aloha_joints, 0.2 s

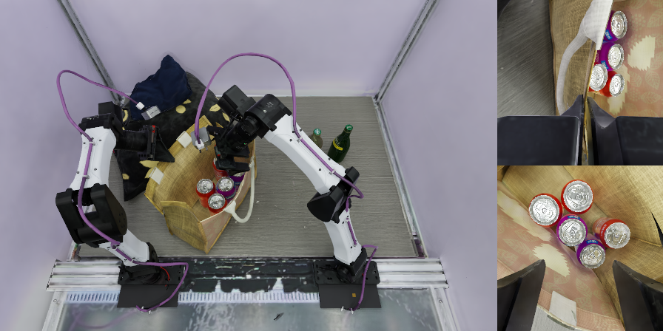R joints 48 121 142 -85 -26 -53, 263 61 259, -7 58 -81, 96 27 10, 78. L joints 12 92 83 -71 52 25, 306 242 209, 27 -75 -60, -41 -66 63, 4. Camera -175 -2 971, 51 0 -86, 0 -100 0
[0.201, 1.609, 1.449, -1.231, 0.900, 0.445, 0.04, 0.837, 2.113, 2.472, -1.492, -0.451, -0.931, 0.87]

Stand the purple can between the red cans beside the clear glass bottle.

[0.201, 1.609, 1.449, -1.231, 0.900, 0.445, 0.00, 0.902, 2.227, 2.446, -1.484, -0.382, -1.004, 0.88]
